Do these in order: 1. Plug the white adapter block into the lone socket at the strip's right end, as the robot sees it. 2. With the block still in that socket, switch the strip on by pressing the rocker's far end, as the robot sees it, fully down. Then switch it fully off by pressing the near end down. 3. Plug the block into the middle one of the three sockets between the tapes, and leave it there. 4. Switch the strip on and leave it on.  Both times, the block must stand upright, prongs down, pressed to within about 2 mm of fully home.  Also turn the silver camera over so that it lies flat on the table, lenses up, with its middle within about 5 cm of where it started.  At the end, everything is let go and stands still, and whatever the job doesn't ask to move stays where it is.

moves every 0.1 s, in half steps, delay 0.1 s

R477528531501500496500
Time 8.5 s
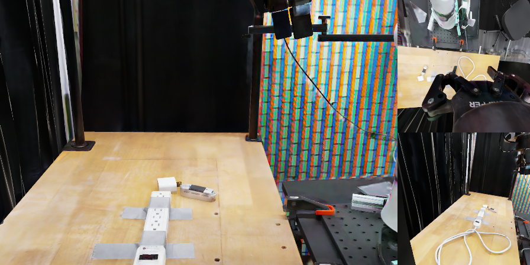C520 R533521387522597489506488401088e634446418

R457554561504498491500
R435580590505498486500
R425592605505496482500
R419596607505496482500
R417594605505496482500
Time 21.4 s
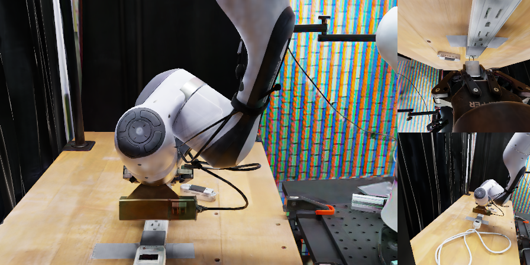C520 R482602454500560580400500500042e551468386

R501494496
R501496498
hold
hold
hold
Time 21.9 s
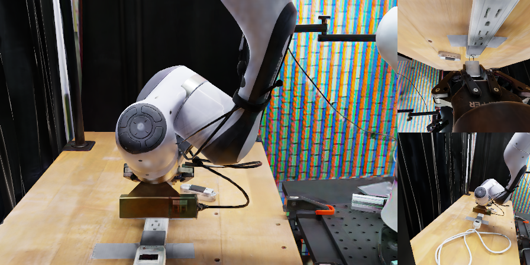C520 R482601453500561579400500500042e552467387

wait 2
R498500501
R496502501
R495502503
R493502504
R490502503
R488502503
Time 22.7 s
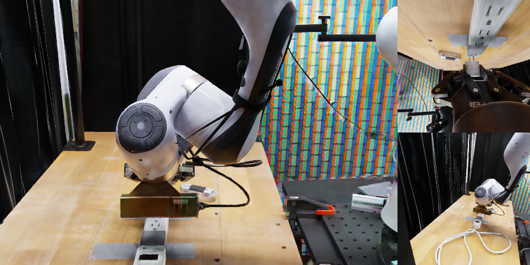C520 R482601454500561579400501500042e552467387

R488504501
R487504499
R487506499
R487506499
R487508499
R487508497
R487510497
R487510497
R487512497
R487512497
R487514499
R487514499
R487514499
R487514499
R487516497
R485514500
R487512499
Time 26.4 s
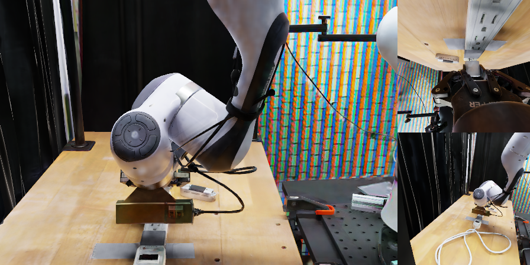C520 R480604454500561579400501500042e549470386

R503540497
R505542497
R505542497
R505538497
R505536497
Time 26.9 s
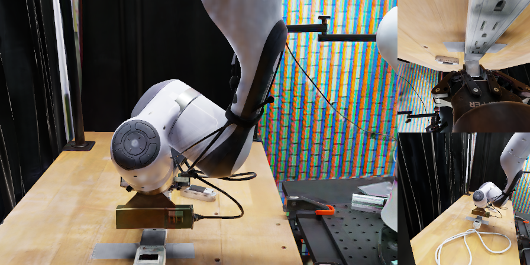C520 R480607454500560580400500500042e548472385

R505536497
R505536497
R505538497
R505542497
R505544497
R505546497
R505550497e485534481
R505552497e482536480
R505556497
R505558497496496499490
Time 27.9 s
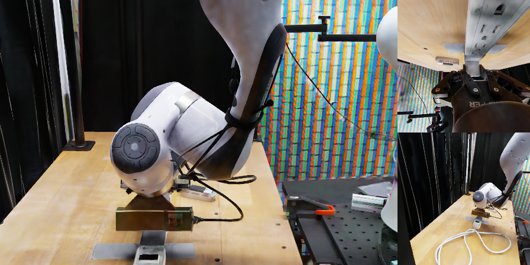C520 R480607454501560580400500501042e548473384

R505562497494496500490
R505564497494496500490
R503550497494496500490
R503534497494496500490
R502518499494496500490
R500504500494496500490
R500504500494496500490
R500504500494496500490
R500504500494496500490
R500504500494496500490
R500504500494496500490
R500504500494496500490
R500504500494496500514
R500506500494496500512
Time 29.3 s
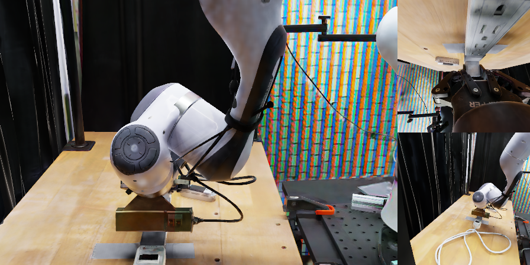C520 R480607454501559580400500501042e548474384

R500504500494496500524
R503500503496496499519
R510476497495498497510
R511456487493500496500
R512442468487500497500
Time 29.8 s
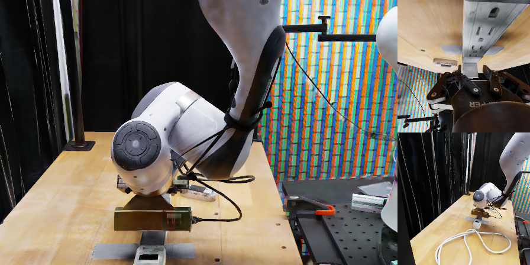C520 R479608453499562578400499499066e549472385

R514430453481500497500
R518436414468500496500
R522446382457502495500
R522464359453502496490
R522476353453500496490
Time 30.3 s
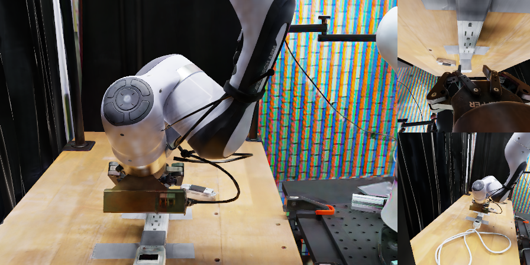C520 R477601441498574567400498499065e554464389

R524488365464500495473
R523496378472500495482
R520502383478500496465
R516508384482500496475
R512508383482500496465
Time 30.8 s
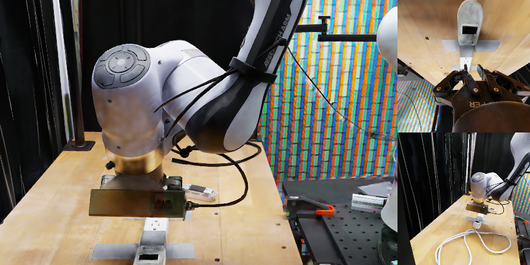C520 R478601414499587549400499499025e560458392

R506508382484500496475
R503512418489500497484
R504520455495500497494
R503524487
R499528498
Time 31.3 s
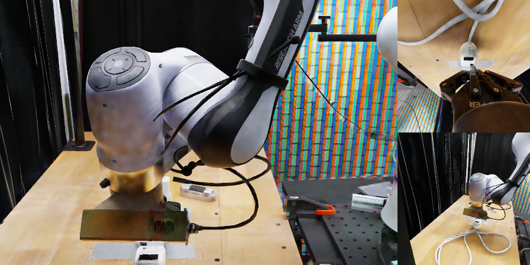C520 R479604399499591542400499499000e560459390

R498524499
R495518495
R494512493
R494508493
R496506493
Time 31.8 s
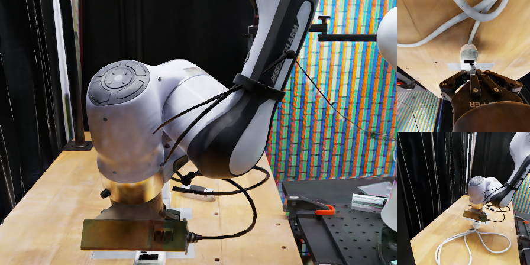C520 R478607400499591542400499499000e558461389

R498506494
R500506494
R500506494
R500506494
R500504494
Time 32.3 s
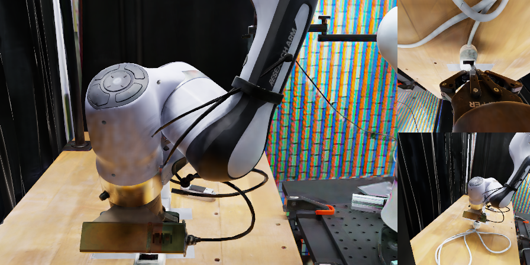C520 R478608400499591542400499499000e557462388

R500504494
R500504492
R500506492
R500506494
R501504498
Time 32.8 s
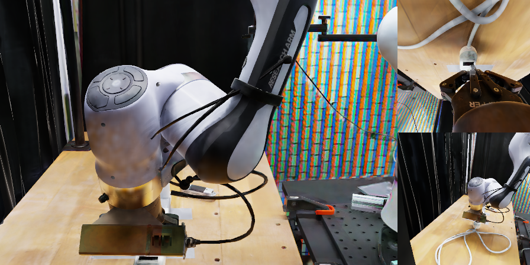C520 R478608399499591542400499499000e557462388

R502502499
R502506501
R502508501
R502514501
R502516501
R502516501
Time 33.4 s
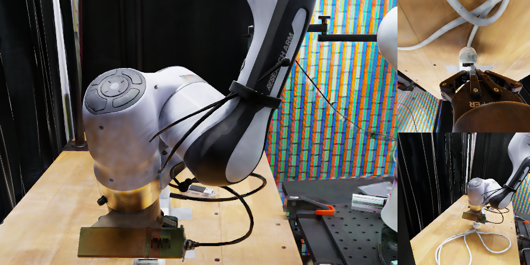C520 R477609399499591542400499499000e556463388

R504516501
R507516502
R507516502
R507516502
R507516502
R507516502
R507516502
R504490501
R502464501
R513458503
R525454501
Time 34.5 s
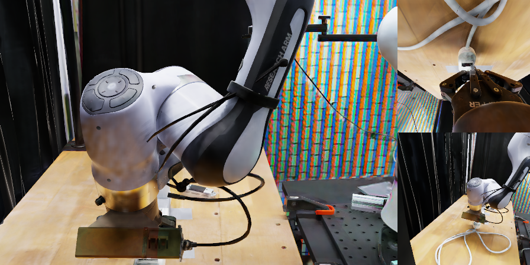C520 R477608399499591542400499499000e556463388

R542464501
R556474501
R559486503
R555492504
R541498506
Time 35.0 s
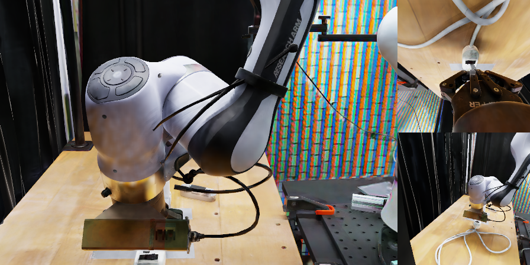C520 R481606398501591542400501500000e559460389

R531502506
R520502505
R514502505
R509500504
R507502504
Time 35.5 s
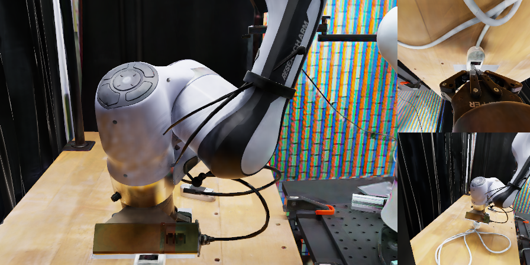C520 R484607398502591541400502500000e559460389

R507502504
R507502504
R507502504
R507502504
R507502504
R507500504
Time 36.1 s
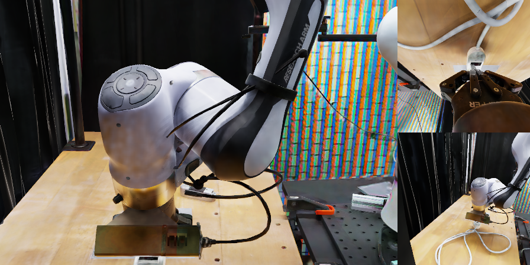C520 R484608398501591542400501500000e559460389

R503500503
hold
R501500504
R501502504
R501502504
R501502504
R503506503
R503508503
R505510503
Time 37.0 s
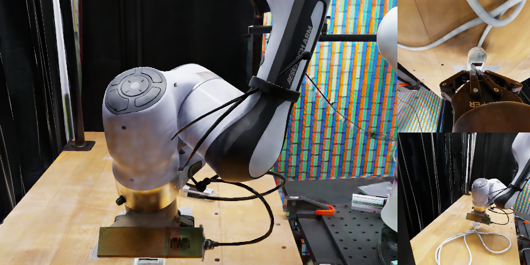C520 R484609399500591542400500500000e559460389

R507514502
R507514504
R509518504
R509518504
R509518504
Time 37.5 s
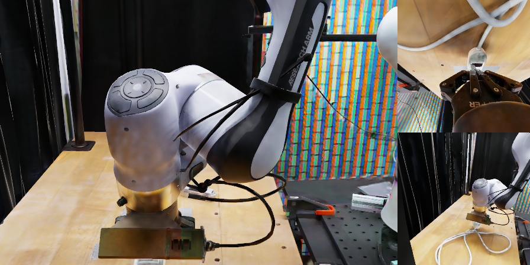C520 R485609399499591542400500500000e559460389

R509518504
R509518504
R509518504
R509518504
R509518504
R509518504
R509500504
R509482504
R509474518502500499514
R507466533502500499509
R502466570508500498522
R498470600514500498512
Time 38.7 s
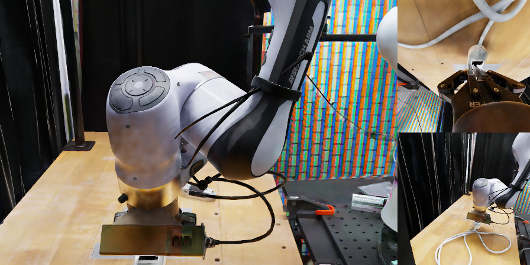C520 R484607402499590543400499500011e560460390

R496476621518500497528
R495480628520500497518
R491484629520500497529
R489490629522500498523
R487494630522500498528
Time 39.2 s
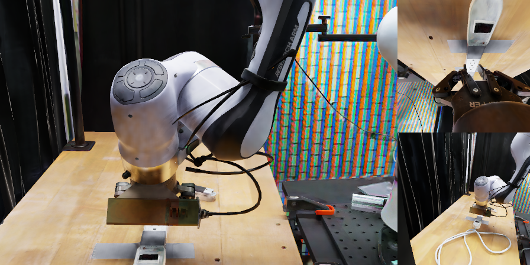C520 R482604426499584554400499500048e558459392

R485498628522500498519
R484508610515500500515
R484516595508500500509
R484520577
R484518564
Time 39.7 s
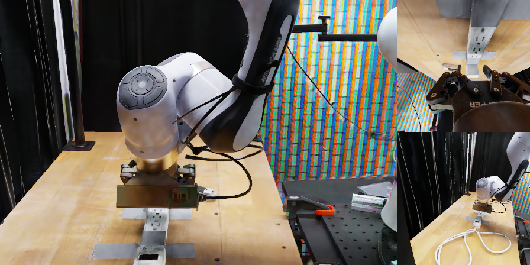C520 R483605445500580561400500500068e554462393

R482514548
R481508536
R482504526
R483502521
R484500517
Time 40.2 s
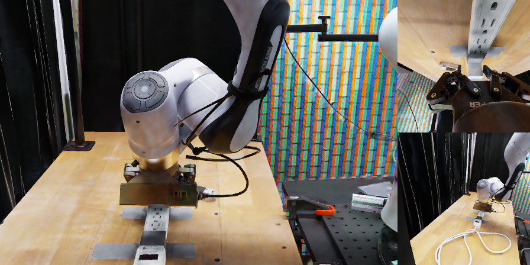C520 R483608452501579561400500501067e551465394

R483498513
R482496511
R484496510
R484496510
R484496510
R486496510
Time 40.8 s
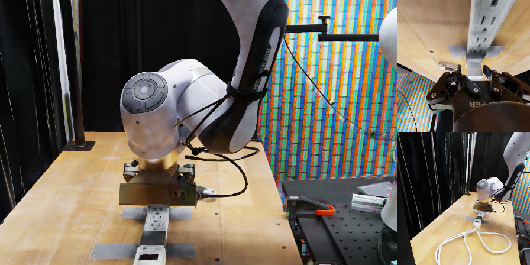C520 R482608453500579561400500501067e550465394

R491498506
R497500503
hold
hold
hold
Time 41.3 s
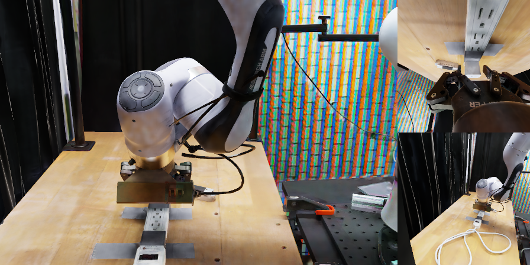C520 R480608454500579562400500500067e550466395

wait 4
R501500498500500500460
R501500498500500500460
R502500499500500500460
R502500499500500500460
R502500499500500500460
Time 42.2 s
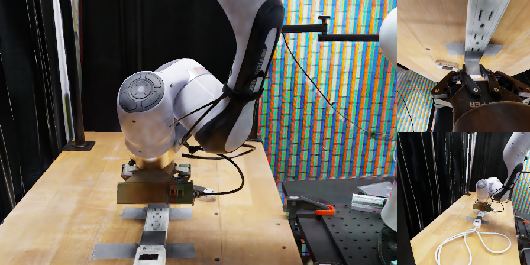C520 R480608454500579562400500499044e550466395

R500500500500500500460
R500500500500500500460
R500500500500500500460
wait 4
R501486502
R502474506
R502466506
R502460506
R502456506
R502454506
R502452506
R502448506
R502446506
R502444506
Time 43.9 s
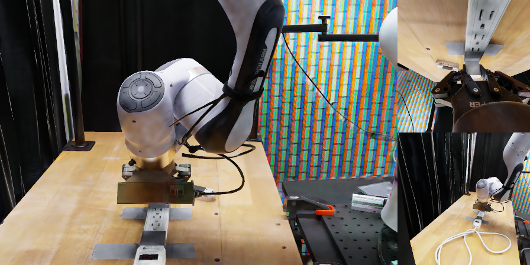C520 R480608454500579562400501499042e550465395

R502444506
R502444506
R502446506
R502446506
R502446506
